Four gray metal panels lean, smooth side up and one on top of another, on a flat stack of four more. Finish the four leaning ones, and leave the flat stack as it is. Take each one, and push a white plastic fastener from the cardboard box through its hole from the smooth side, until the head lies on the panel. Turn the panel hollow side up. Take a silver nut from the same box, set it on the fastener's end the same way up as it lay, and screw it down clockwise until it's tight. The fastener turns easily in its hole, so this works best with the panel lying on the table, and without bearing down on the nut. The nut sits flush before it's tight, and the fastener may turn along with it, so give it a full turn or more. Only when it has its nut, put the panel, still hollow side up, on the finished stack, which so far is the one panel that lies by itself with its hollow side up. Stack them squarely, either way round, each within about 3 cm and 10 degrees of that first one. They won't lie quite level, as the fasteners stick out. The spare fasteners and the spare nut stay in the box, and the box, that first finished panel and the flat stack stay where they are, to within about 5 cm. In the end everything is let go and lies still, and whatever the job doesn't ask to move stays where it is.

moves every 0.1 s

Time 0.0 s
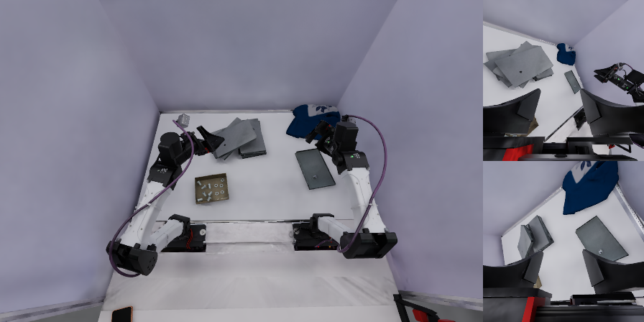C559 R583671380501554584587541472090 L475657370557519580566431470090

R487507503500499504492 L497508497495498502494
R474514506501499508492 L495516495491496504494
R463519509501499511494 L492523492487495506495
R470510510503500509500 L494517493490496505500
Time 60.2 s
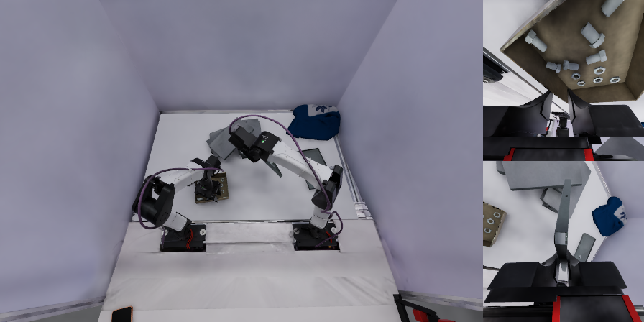C559 R517683370501576564566451557012 L469733335503599488529511595034

R514518456502475465490 L495503530512496504500
R514516453505481470490 L496502528511497503500
R516508458509485474490 L496502528511497503500
R520504463511488476490 L496502528511498503500
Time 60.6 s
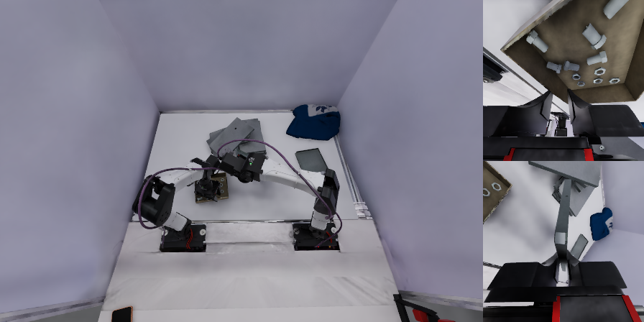C559 R513691357502573568544438565012 L469733335503599488528511595034

R520508462512489475490 L497502528512498504500
R520511462512490475490 L497502528511498504500
R522511466512491474490 L497502528511498504500
R521514465513491473490 L497502527511498503500
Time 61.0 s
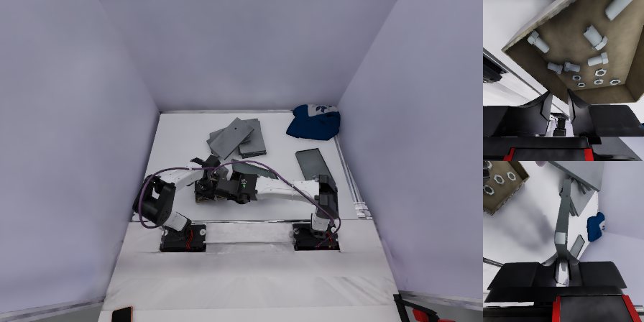C559 R509695345500566575535429561012 L469734336501599489527510596034

R521519467514491471490 L498501526511499503500
R523523470514492468490 L499499522510499501500
R524525471514492467490 L501498515507500501500
R526520475514493467490 L502497508503500500500
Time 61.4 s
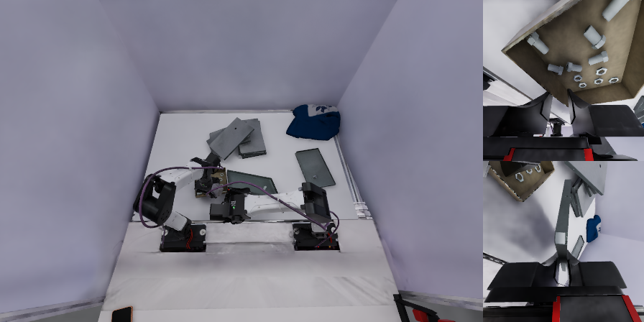C559 R505705335501559581528422556012 L468735343499600499526501597034

R529514479515493467490 L502497500
R531506484514493468490 L502499495
R532502490513494469490 L501500492497501499500
R533497495511494470490 L500500491497501499500
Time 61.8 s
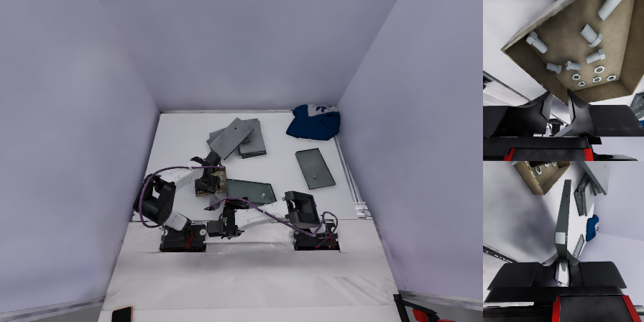C559 R504714328503554584523418552012 L468734344499600501526499597034

R533495498511494470490 L500500492497501499500
R533493499510493470490 L500500492497501499500
R533491499510493470490 L500500492497501499500
R533490499509493469490 L500500493
